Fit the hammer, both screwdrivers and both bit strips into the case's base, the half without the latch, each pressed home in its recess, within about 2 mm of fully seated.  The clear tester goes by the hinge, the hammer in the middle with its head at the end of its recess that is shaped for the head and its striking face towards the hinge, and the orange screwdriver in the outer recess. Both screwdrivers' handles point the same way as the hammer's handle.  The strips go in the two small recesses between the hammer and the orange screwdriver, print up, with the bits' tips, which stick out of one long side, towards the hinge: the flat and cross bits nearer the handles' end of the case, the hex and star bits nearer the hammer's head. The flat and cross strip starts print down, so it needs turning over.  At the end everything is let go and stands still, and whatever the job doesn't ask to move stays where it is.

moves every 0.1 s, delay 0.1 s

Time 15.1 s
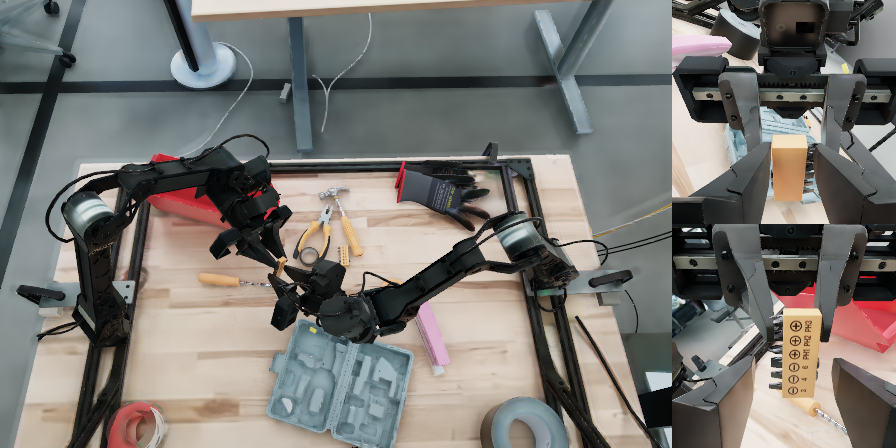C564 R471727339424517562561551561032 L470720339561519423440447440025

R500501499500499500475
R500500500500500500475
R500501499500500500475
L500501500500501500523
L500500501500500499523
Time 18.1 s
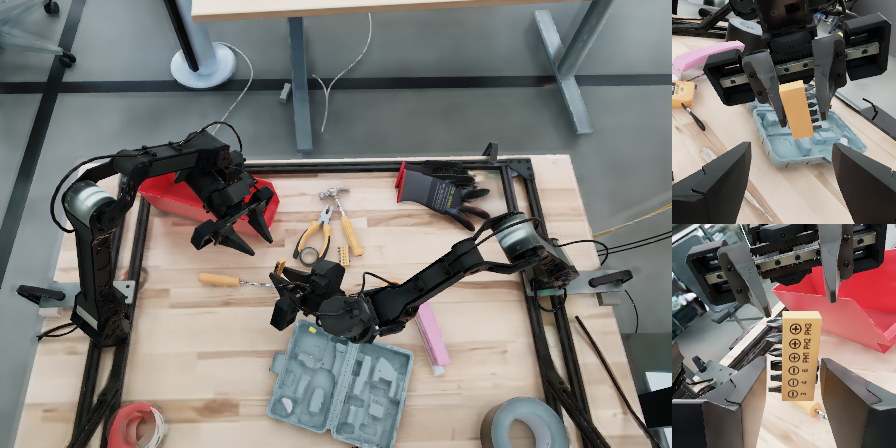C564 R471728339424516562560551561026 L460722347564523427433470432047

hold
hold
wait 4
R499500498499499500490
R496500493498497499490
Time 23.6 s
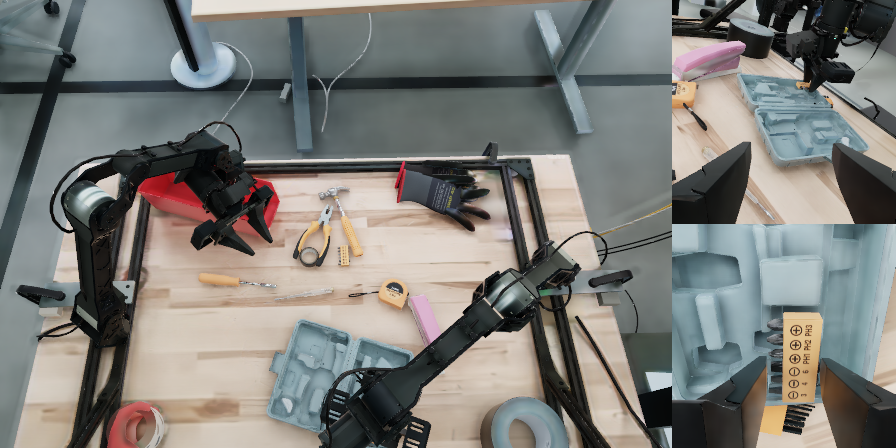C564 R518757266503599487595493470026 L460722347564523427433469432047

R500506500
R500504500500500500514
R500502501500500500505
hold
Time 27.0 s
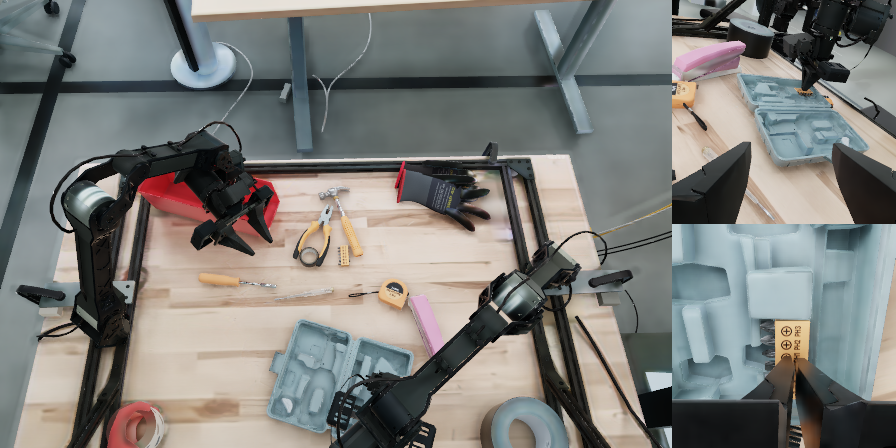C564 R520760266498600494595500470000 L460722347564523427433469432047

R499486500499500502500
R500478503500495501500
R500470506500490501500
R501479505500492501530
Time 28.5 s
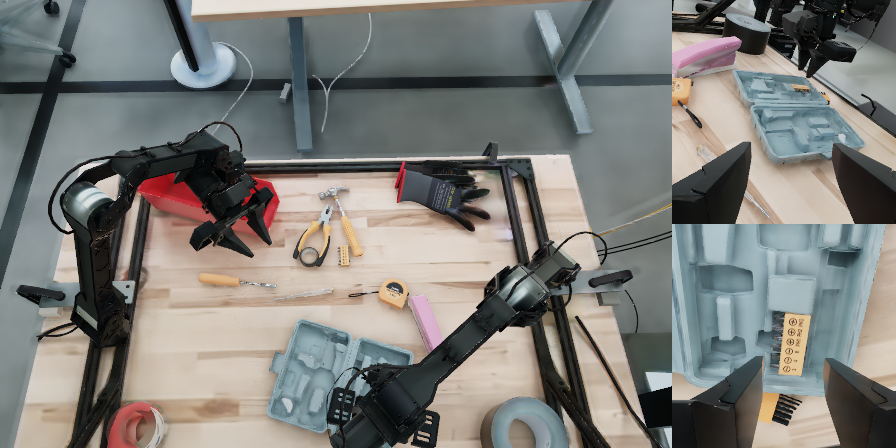C564 R520751269498600494598501479029 L459722346561526425432468433047

L485510478508508518500
L482512478512507520500
L480514481515506522500
L478514485518503524500
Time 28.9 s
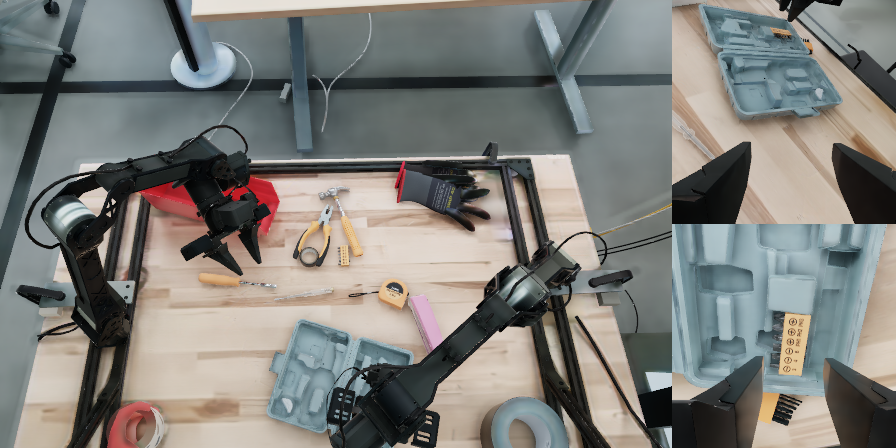C564 R520751269498600494598501479029 L454725337543549425435460436047

L477514491521500524500
L478513498523495521500
L480511504525492518500
L483507508526488516500
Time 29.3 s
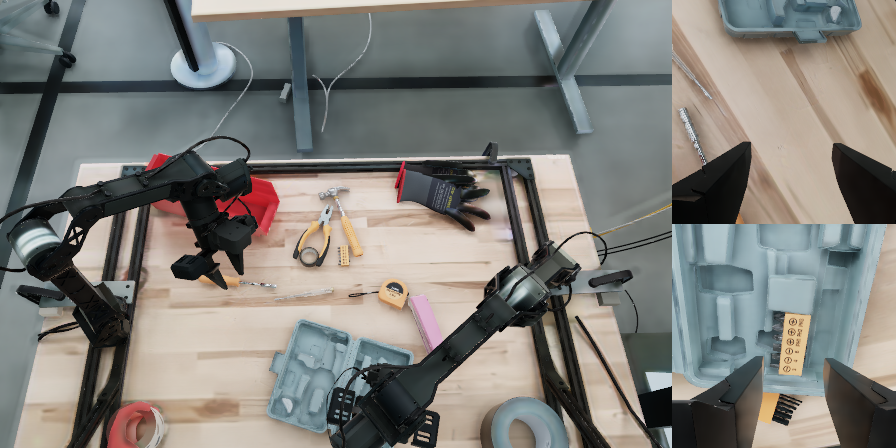C564 R520751269498600494598501479029 L446730332524579444449461423047

L486502513526486512500
L488499515524485507500
L491496515522485504500
L493495514519485502500
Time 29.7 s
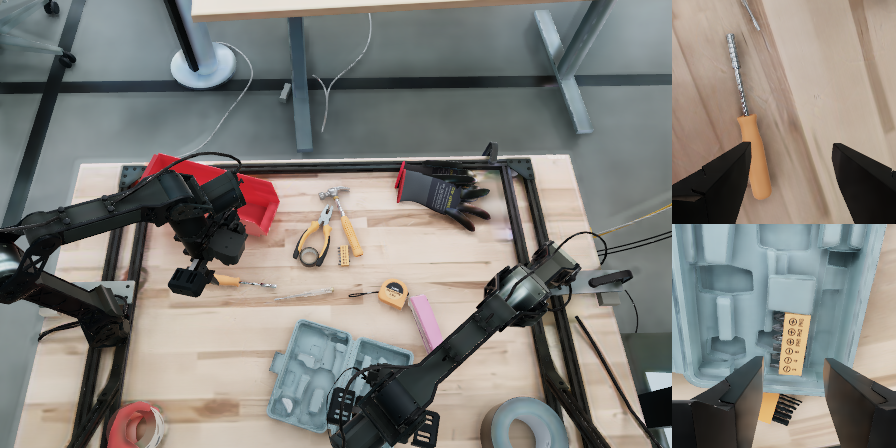C564 R520751269498600494598501479029 L442730336517596478469484406047

L495494512515487499500
L496495510511490498500
L498496506507494499500
L499499502503498500500
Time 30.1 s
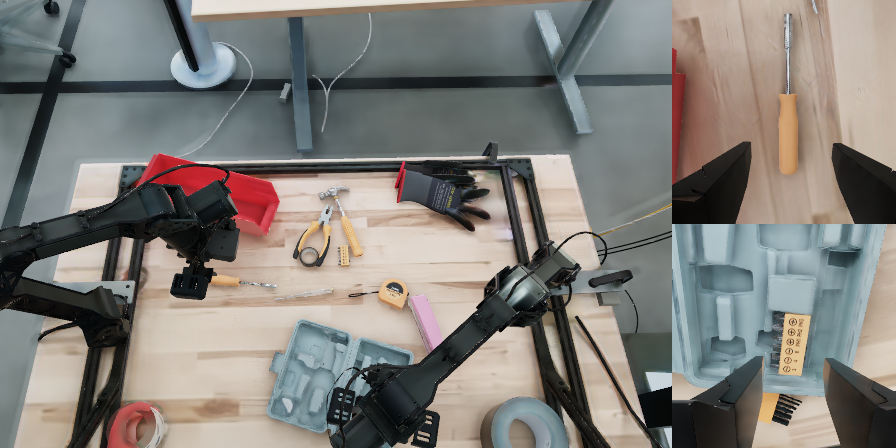C564 R520751269498600494598501479029 L440729339519598500485503401047

hold
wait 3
R498500502
R494500507
R488500515501498501500
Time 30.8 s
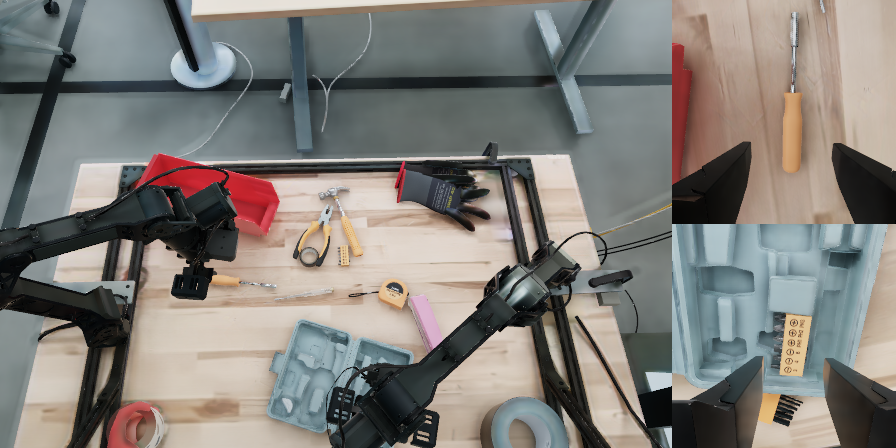C564 R519751270498600494598501479029 L440729340519598502486505401047

R483501524502496501500
R480502532502495501500
R476501540502494502500
R474502548503493501500
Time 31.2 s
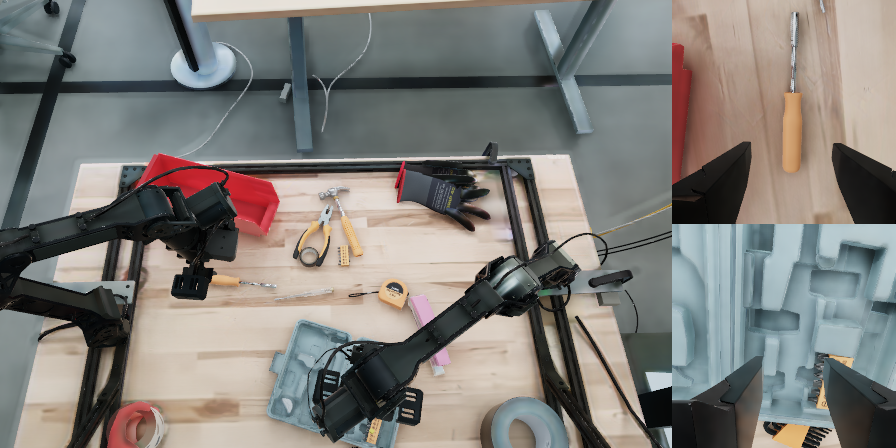C564 R511752282497600496599502485029 L440729340519598502486505401047

R473501554503492501500
R474501559503491501500
R477502565504491501500
R480502570504491501500
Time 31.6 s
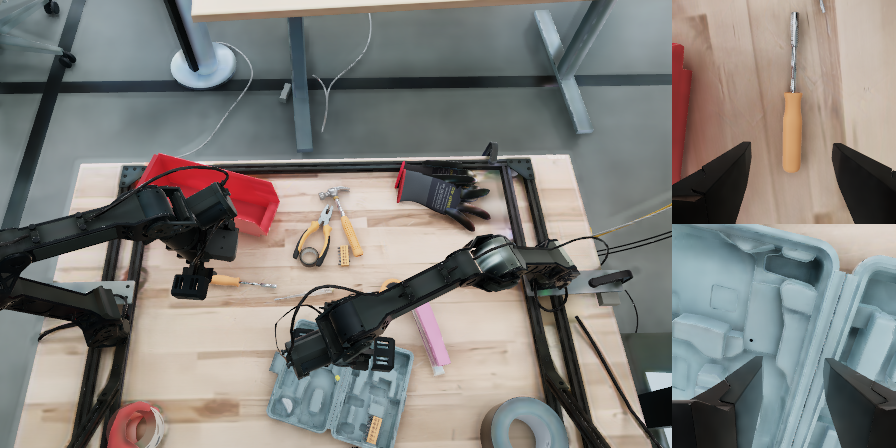C564 R501752306496600499600504497029 L440729340519598502486505401047

R483502572504490501500
R488503574504490500500
R492502575505490499500
R497502574505491499500
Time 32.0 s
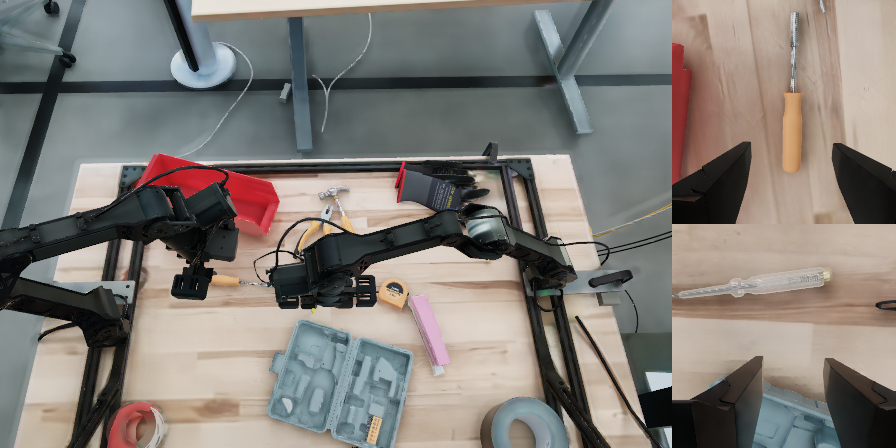C564 R495753332496600503600504509029 L440729340519598502486505401047

R501501573504490499500
R506503570504491498500
R509501566504491498500
R512502561503492498500
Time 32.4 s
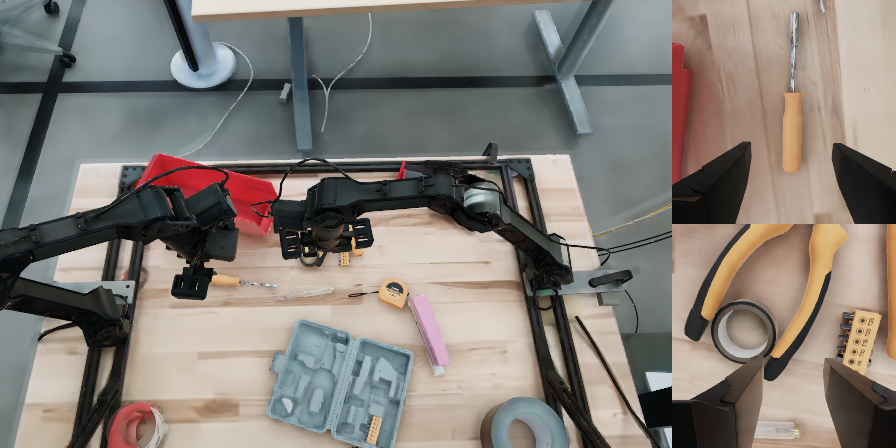C564 R496754361498600507598501522029 L440729340519598502486505401047

R514501554502492498500
R514501547502493499500
R514501540502494499500
R512501532502496499500
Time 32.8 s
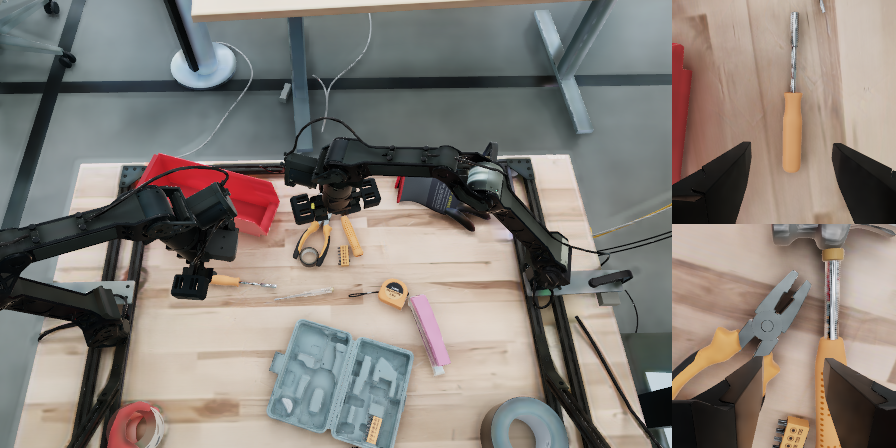C564 R502754384499600510595498532029 L440729340519598502486505401047

R509500523502497499500
R506500513
R502500504
hold
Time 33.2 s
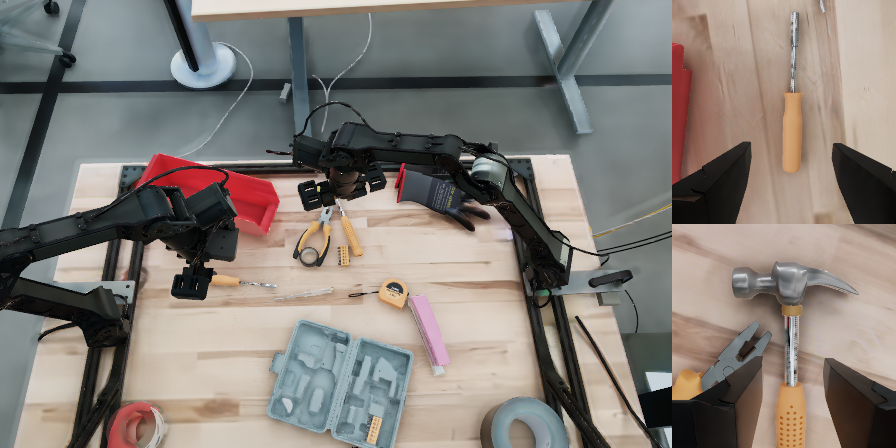C564 R504755391499599511594497535029 L440729340519598502486505401047

hold
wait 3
R502503495500499500489
R504508490500499500489
R503513493500500500492
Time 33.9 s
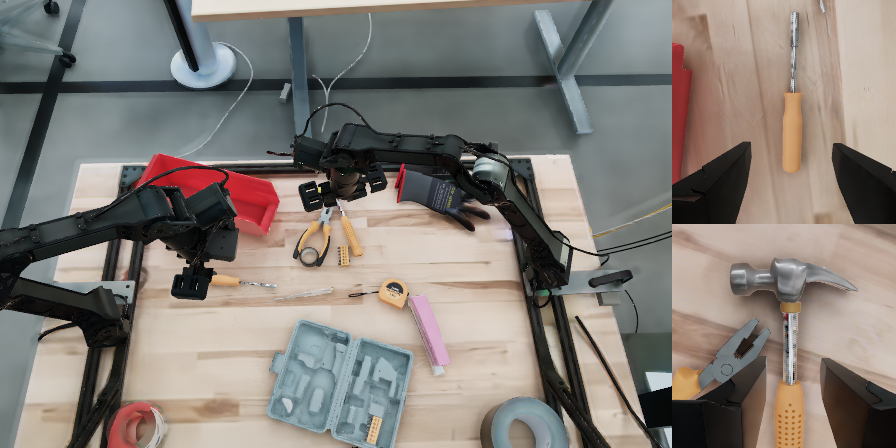C564 R505755389499599511593497535023 L440729340519598502486505401047

R501516498
R500515501
R500513500
R500509500
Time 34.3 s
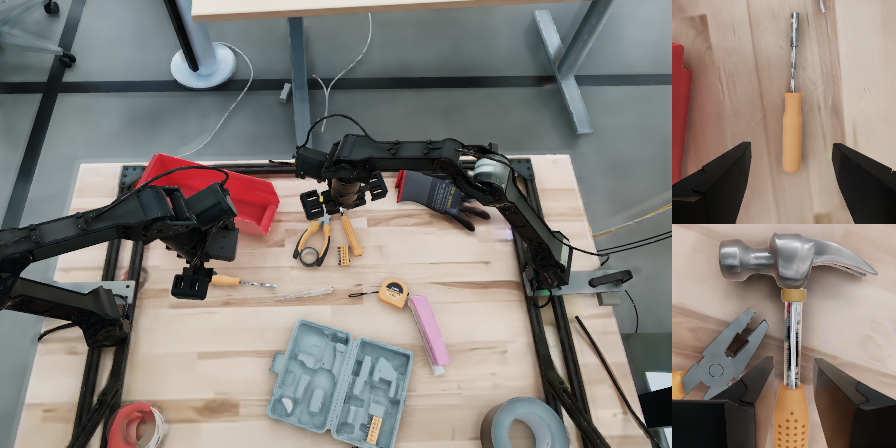C564 R505761388499599511593497536018 L440729340519598502486505401047

R500505501
R501502500500500499482
R500501500500500499482
R500501500500500500492
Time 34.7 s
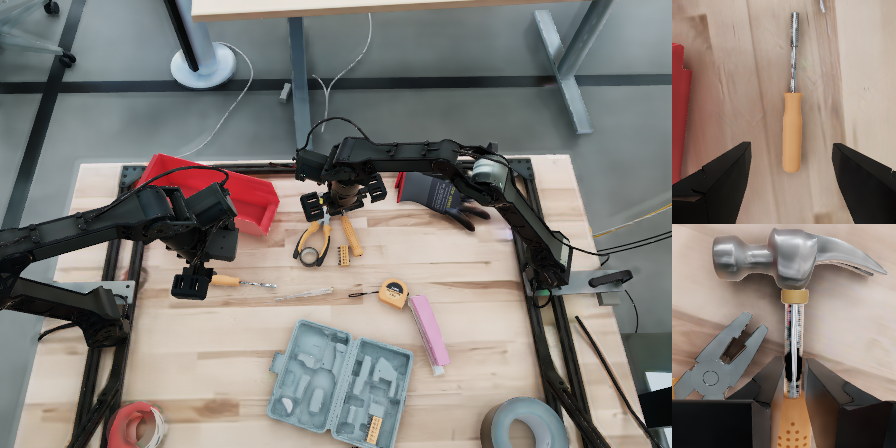C564 R505762388499599511593497536009 L440729340519598502486505401047

R500501500500500500492
R500501500500500500492
R500489499
R501479499
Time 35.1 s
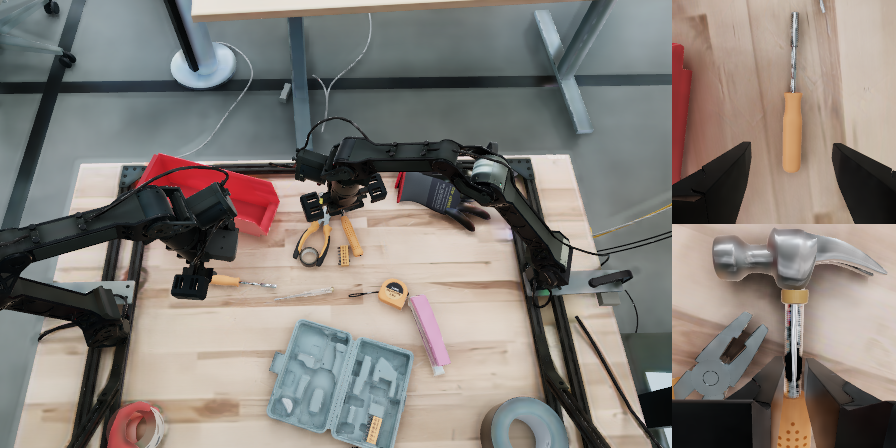C564 R505762388499599511593497536009 L440729340519598502486505401047

R501473499499504501492
R501472499499509501492
R500477498499513502492
R500481498499515502492
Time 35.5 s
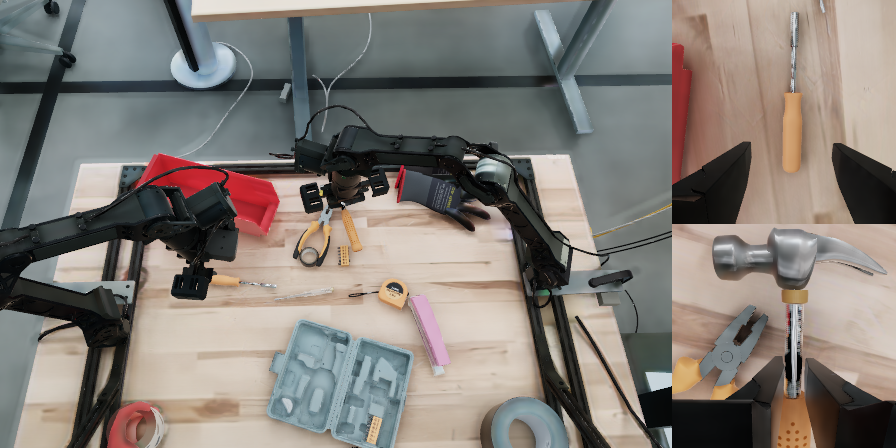C564 R506753388500599510596497528009 L440729340519598502486505401047

R500490499500510502492
R500496500500504501492
hold
hold
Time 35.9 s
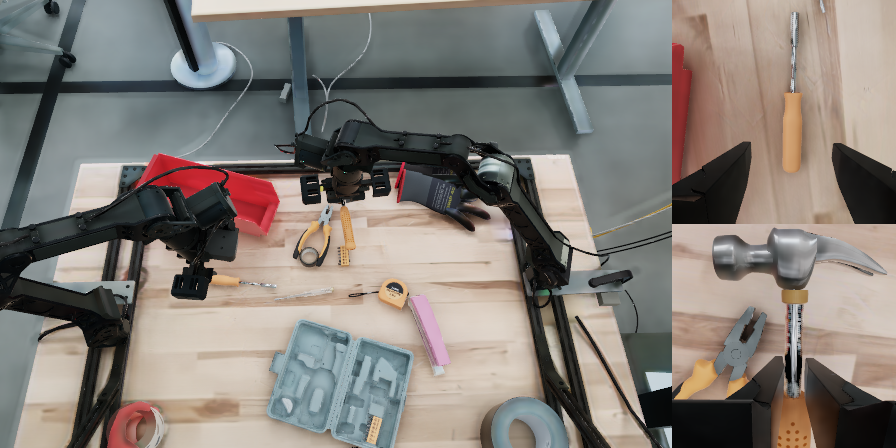C564 R506749387500599510599499516009 L440729340519598502486505401047

hold
R498500496
R496500488499501500492
R492500475498503500492
R490501462497505499492
R489502451497506499492
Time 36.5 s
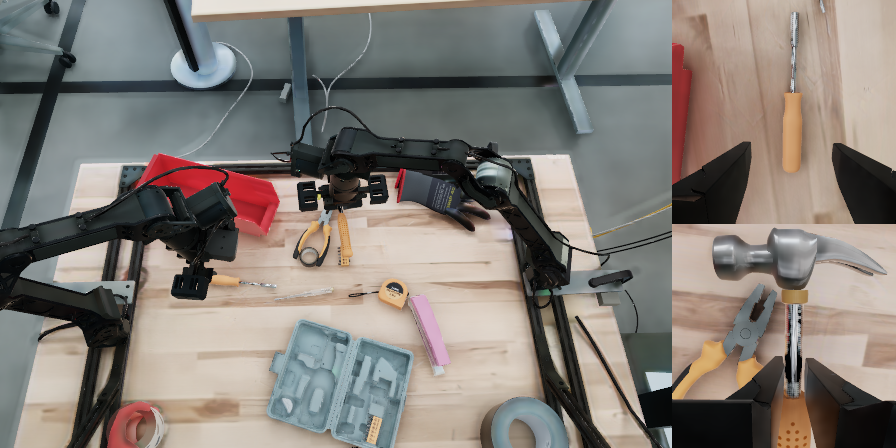C564 R504749380500600509599498514009 L440729340519598502486505401047

R490502442497507498492
R492502435497508498492
R496501428496509498492
R500502425497510497492
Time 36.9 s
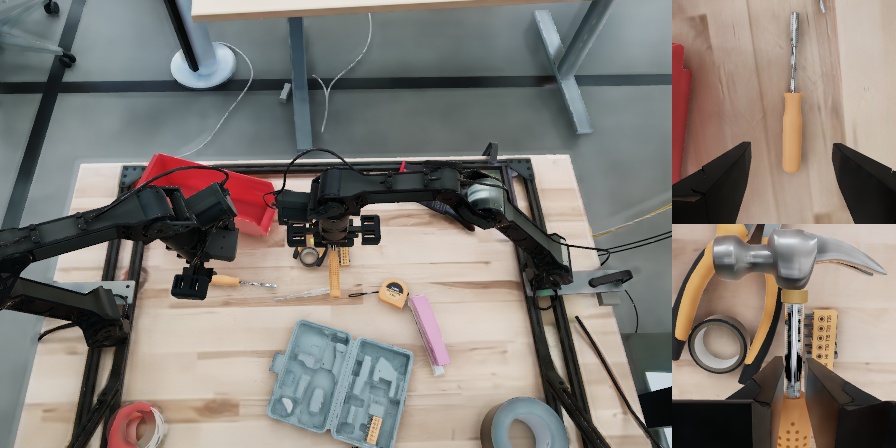C564 R501750352504600505600496503009 L440729340519598502486505401047

R506502424497510496492
R511502424498510496492
R517503426499510495492
R520502431500509495492
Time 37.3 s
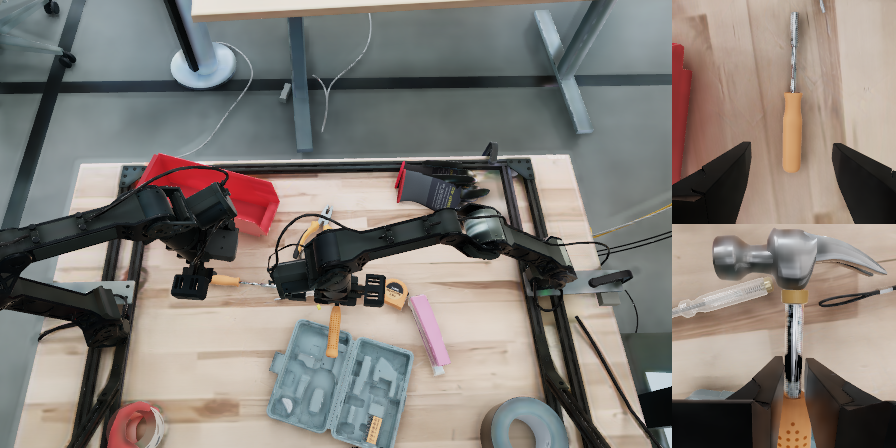C564 R504751322509600502599491489009 L440729340519598502486505401047

R522501437501509496492
R523501445501508496492
R523501452501507497492
R520501463502506498492
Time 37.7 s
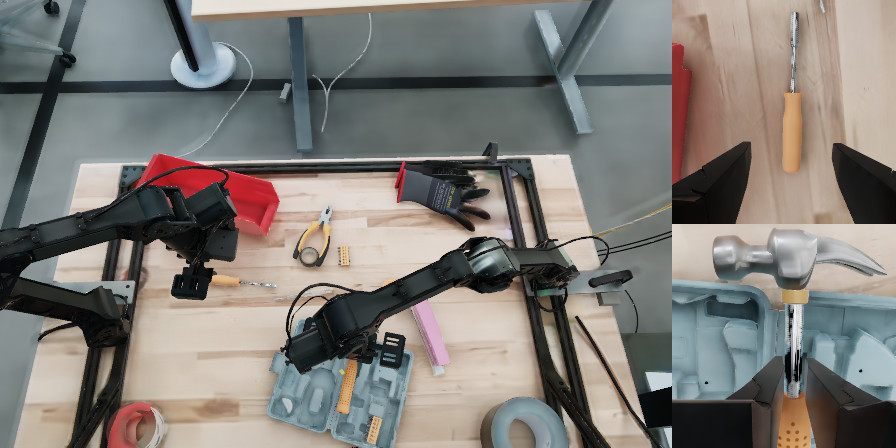C564 R512751300514599503597487480009 L440729340519598502486505401047

R516500473501505498492
R510500485501503499492
R504500494
hold
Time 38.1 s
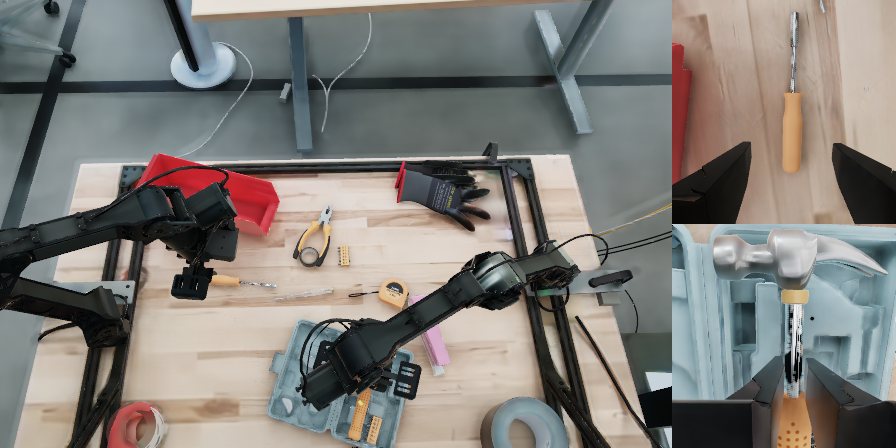C564 R518752291516599503595485474009 L440729340519598502486505401047

hold
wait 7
R500506501
R500511501
R501511501
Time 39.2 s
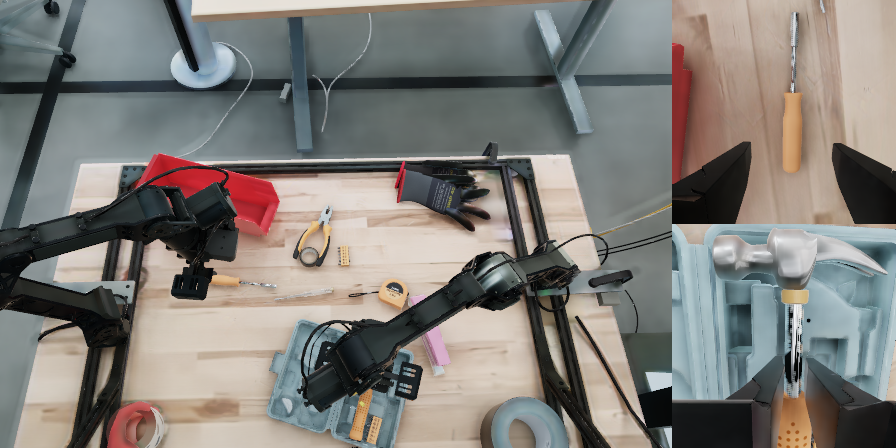C564 R519754291517598504595485474009 L440729340519598502486505401047

R500509499
R500506499
R500507500
R500507500
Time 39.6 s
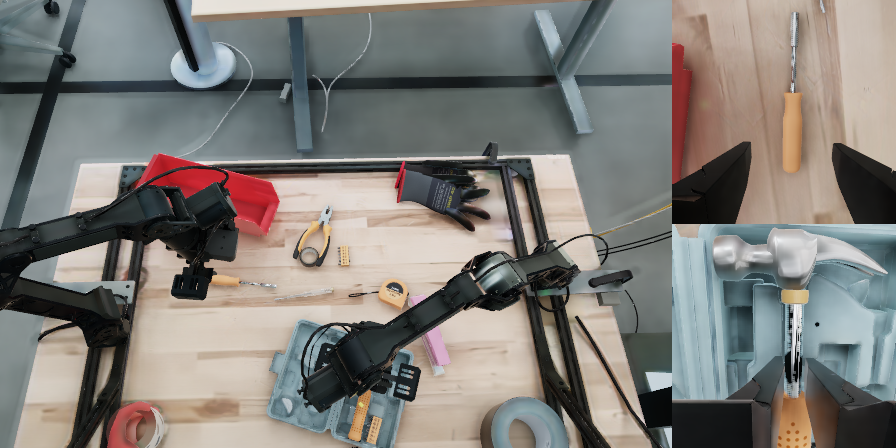C564 R519756291517599504595485474009 L440729340519598502486505401047

R500507499
R501505500500500499514
R501502500500501499505
hold
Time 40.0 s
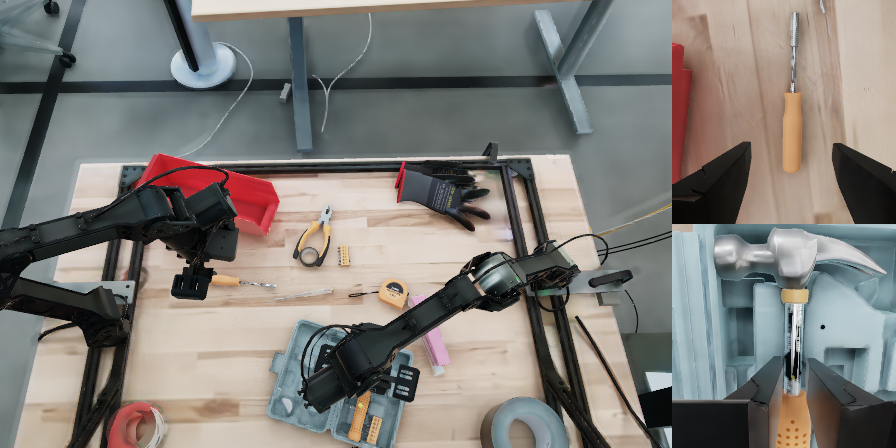C564 R518758291516599503595485474014 L440729340519598502486505401047

hold
hold
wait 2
R500494500
R500487500
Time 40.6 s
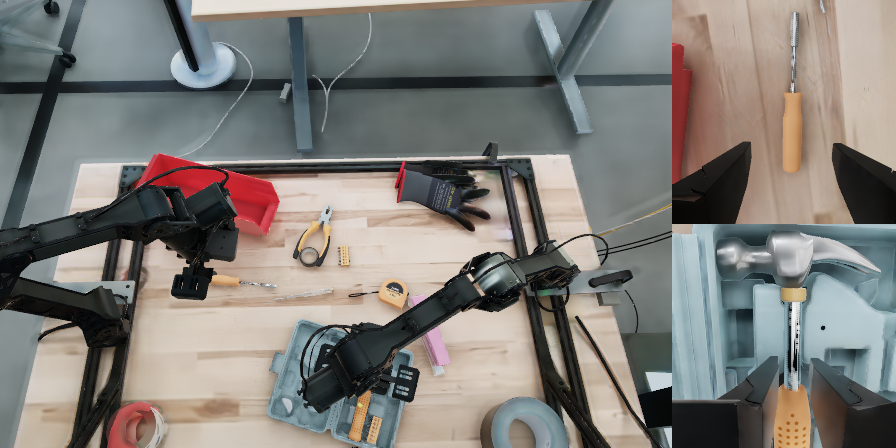C564 R518758291517599504595485473014 L440729340519598502486505401047

R500490500498500504486
R500495500497499509486
R499499500496500511495
R499498500496500510500
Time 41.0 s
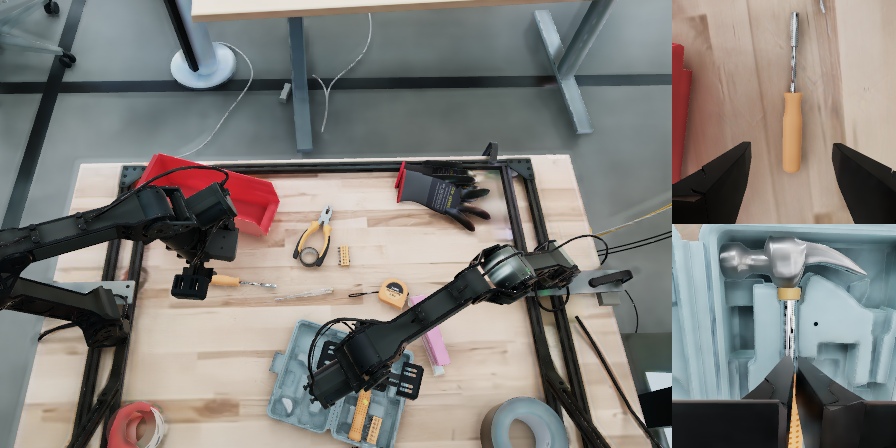C564 R518755291510600501596491474000 L440729340519598502486505401047

R501499500498500506500
hold
hold
hold
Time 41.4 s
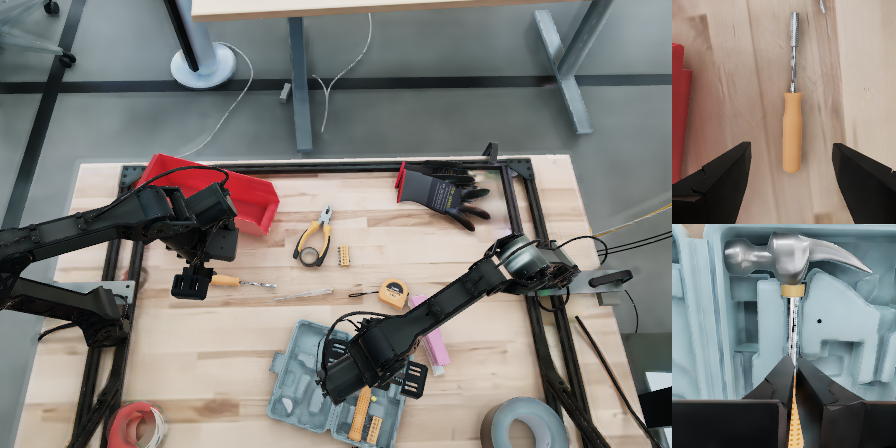C564 R518755291503600498597497474000 L440729340519598502486505401047

hold
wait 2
R496500489
R492501479
R494505481
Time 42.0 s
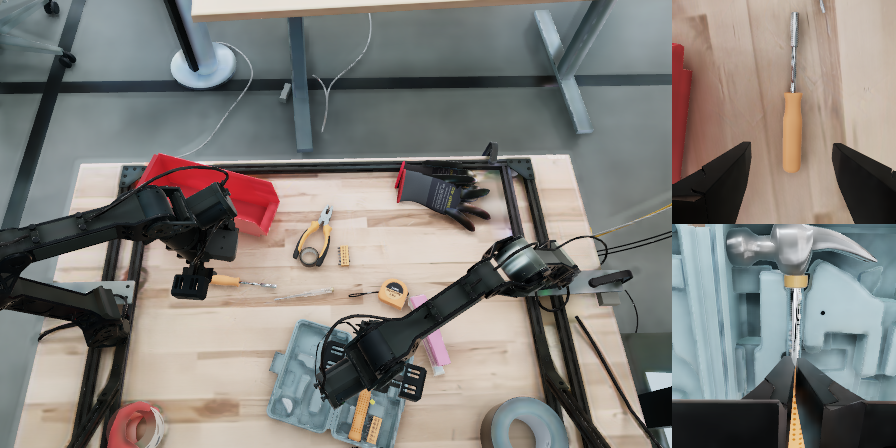C564 R517755288502600498597497474000 L440729340519598502486505401047

R497510491
R499511499500500499500
R500510500
R502511501501500498500
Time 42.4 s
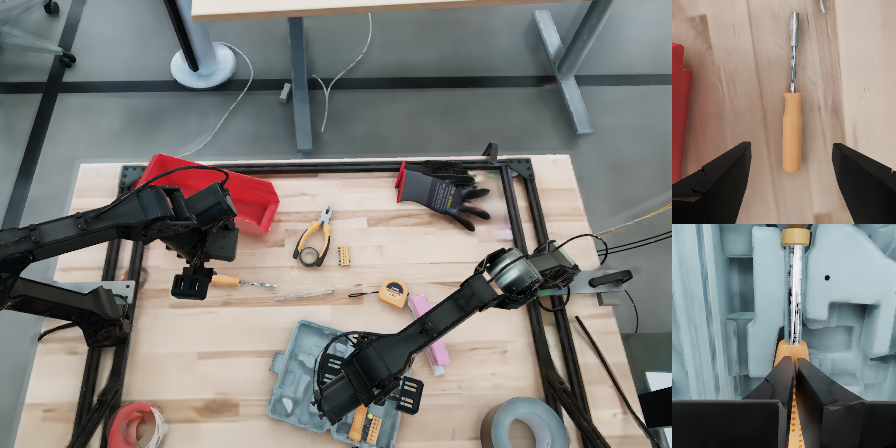C564 R516758285503600498597497474000 L440729340519598502486505401047

R503512502502500497500
R503511502502500496500
R503512502502500496500
R503513502502500497500
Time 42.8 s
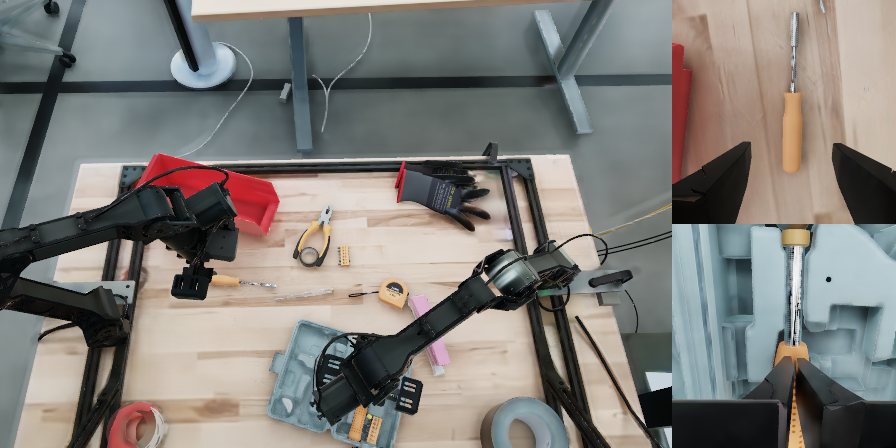C564 R516759285504600499596496474000 L440729340519598502486505401047

R505515502502500496500
R505517503502500496500
R504517503502500496500
R503507501501500498500
R500497499499500501500
R499492499498500502500
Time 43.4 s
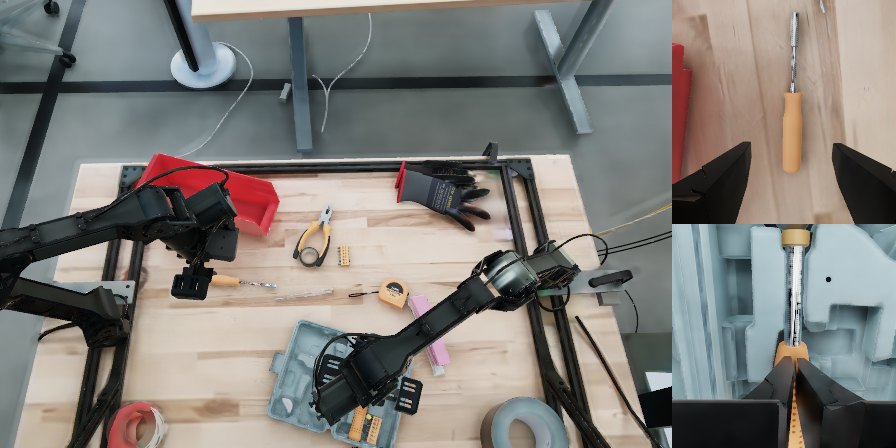C564 R516759285505600499596495474000 L440729340519598502486505401047

R499492499499500502500
R499487499
R500482499
R499485500499500501540
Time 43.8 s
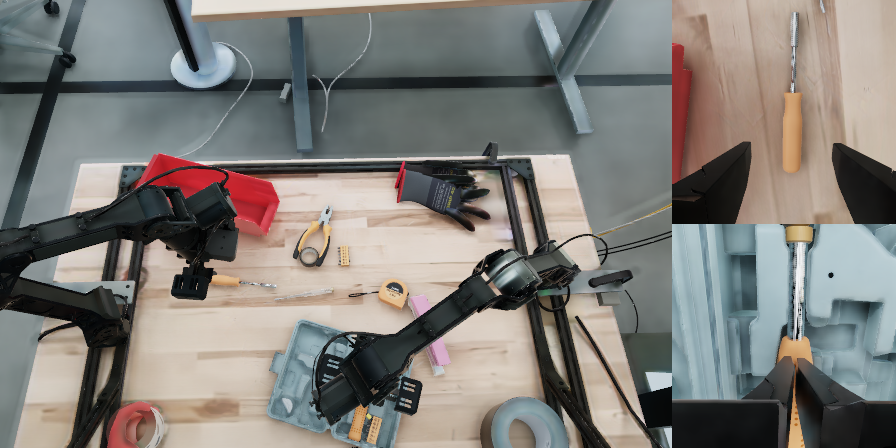C564 R516755284503600498597496474000 L440729340519598502486505401047

R499492500499500501540
R500499499500500500537
R500500500500500500518
R500500500500500500506
